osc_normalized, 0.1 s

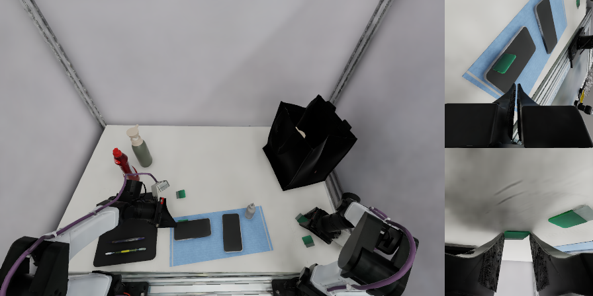R 231 -375 11, 16 20 -97, -78 62 0, 40. L 212 138 66, 14 -80 -58, -40 -58 71, 0. Camera -49 -19 842, 62 -3 -79, -2 -100 2

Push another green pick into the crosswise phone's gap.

[0.002, 0.001, 0.000, 0.000, 0.000, 0.000, -0.35, 0.000, 0.000, 0.000, 0.000, 0.000, 0.000, 1.00]
